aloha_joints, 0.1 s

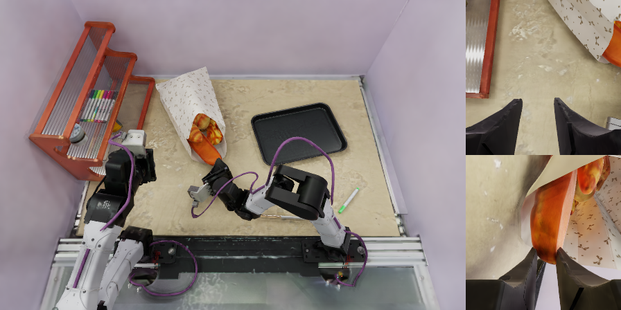R joints 66 122 50 50 34 -81, 303 74 47, 82 47 -33, 26 22 94, 18. L joints -10 33 41 -38 -8 -5, 228 284 202, 85 -1 -53, -1 -100 0, 38. Camera -155 24 977, 47 -1 -88, -1 -100 0
[-0.174, 0.582, 0.710, -0.671, -0.141, -0.091, 0.40, 1.156, 2.137, 0.871, 0.870, 0.593, -1.408, 0.20]

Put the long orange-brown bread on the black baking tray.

[-0.174, 0.582, 0.710, -0.671, -0.141, -0.091, 0.41, 1.190, 2.073, 0.797, 0.902, 0.653, -1.421, 0.00]
